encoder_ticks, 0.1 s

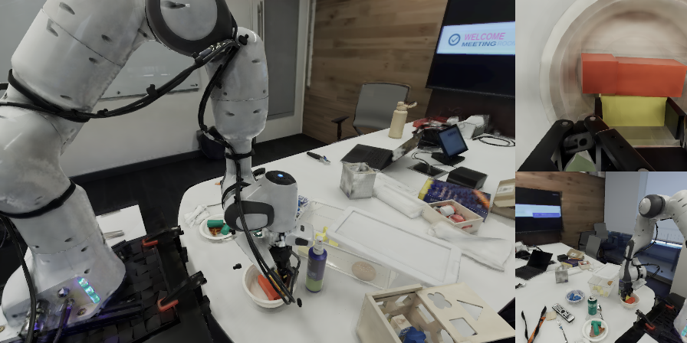R joints -12 45 0 -136 8 181 -24, 433 -107 38, 0 0 -100, -4 100 0, 59. Camera 136 -516 652, 45 77 -46, 86 -51 -2
1906,2555,2045,495,2144,4109,1771,59

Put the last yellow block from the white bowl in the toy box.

1920,2431,2031,416,2143,4062,1774,19
